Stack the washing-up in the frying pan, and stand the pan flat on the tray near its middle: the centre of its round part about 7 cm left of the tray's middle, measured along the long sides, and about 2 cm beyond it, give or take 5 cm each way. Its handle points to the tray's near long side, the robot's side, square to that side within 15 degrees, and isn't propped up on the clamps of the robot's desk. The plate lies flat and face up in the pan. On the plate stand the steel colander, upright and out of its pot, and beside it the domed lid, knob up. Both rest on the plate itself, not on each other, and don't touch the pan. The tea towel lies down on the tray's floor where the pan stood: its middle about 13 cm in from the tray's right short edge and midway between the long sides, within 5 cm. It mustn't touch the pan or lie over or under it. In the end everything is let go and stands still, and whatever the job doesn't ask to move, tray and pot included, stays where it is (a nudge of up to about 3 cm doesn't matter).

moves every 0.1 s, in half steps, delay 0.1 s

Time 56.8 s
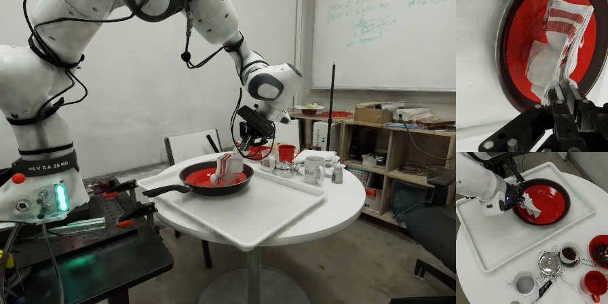C516 R507565496458587526424451543009e453450417

R449430490481488475492
R477464496493496488492
R493484505
R505492513
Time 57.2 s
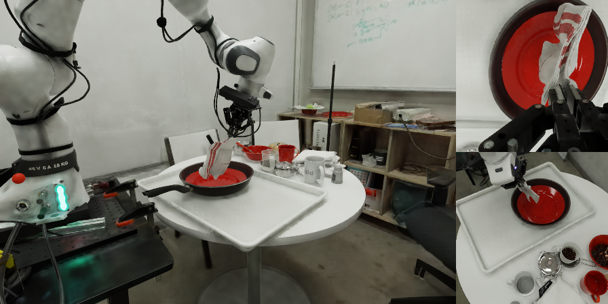C516 R500558492466593515418463543009e441436419

R508490520
R510484524
R510484524
R507484523
